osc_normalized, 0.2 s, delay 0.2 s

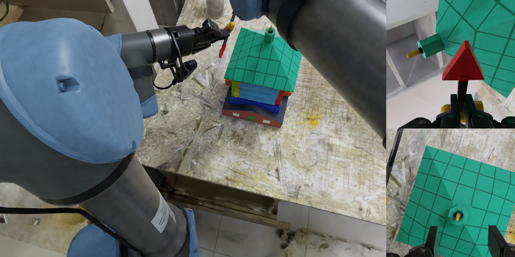R 608 -18 428, 23 10 -97, 23 -97 -5, 46. L 585 110 355, 61 -70 -37, 6 50 -86, 7. Camera 91 7 885, 36 21 -91, 23 -96 -13

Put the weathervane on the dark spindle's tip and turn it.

[-0.002, 0.004, 0.012, -0.007, 0.026, -0.028, -0.05, 0.003, -0.045, 0.040, -0.057, 0.001, -0.002, 1.00]
